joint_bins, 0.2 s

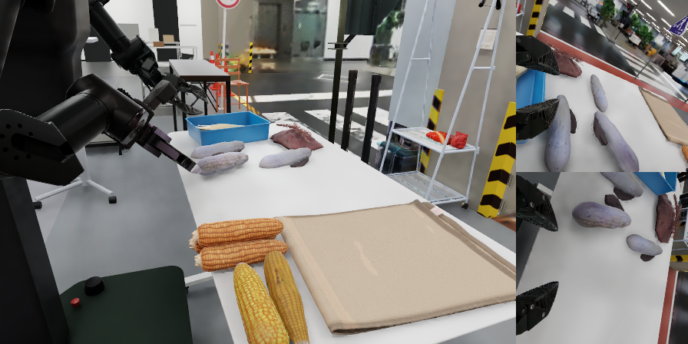R joints 7 -41 51 -141 -51 39 -60, 266 -32 76, 67 24 -70, 34 -94 1, 75. L joints -56 103 -107 -115 4 -24 19, 347 327 157, 75 -51 -42, -62 -33 -71, 37. Camera 189 -874 426, 26 88 -40, 96 -28 0

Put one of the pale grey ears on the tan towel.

113 157 135 143 128 151 129 204 134 124 137 126 91 133 139 97
